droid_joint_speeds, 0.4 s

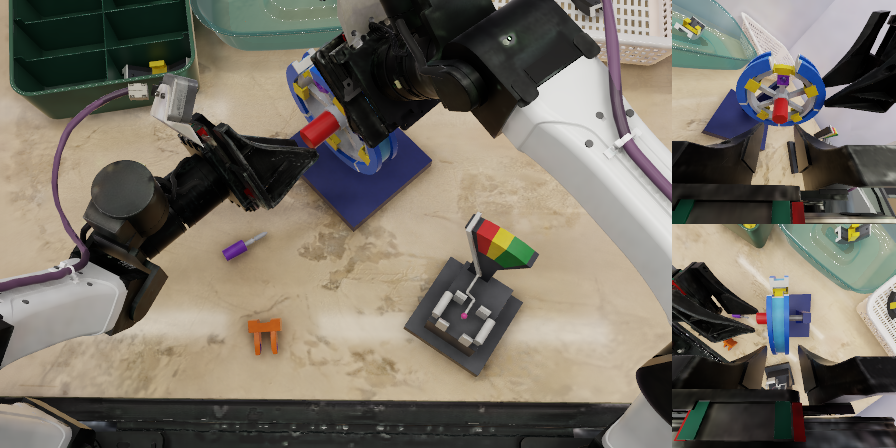R joints 38 103 107 -57 -4 -4, 342 -29 234, 42 42 -81, 68 -73 -3, 52. L joints -26 89 25 63 21 -44, 328 55 160, 69 -72 -2, -51 -50 70, 47. Camera -2 -2 848, 33 1 -94, 1 -100 -1

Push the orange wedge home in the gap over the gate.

[-0.02, 0.06, 0.43, -0.31, -0.06, 0.15, 0.19, -0.13, -0.52, -0.05, -0.97, -0.34, 0.17, 0.35]
